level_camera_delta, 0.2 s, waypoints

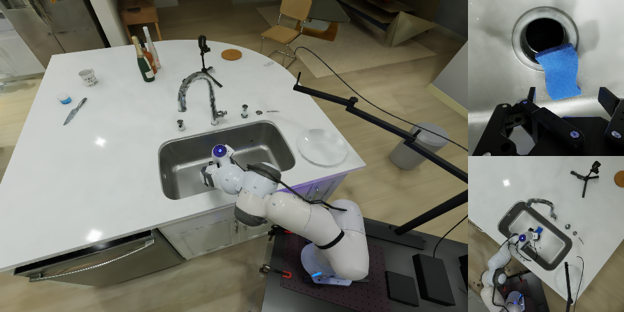R -85 1137 772, -4 93 36, -99 0 -10, 88. Camera 978, 0 80 60, 100 0 0

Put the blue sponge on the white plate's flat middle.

R498518507499500500499
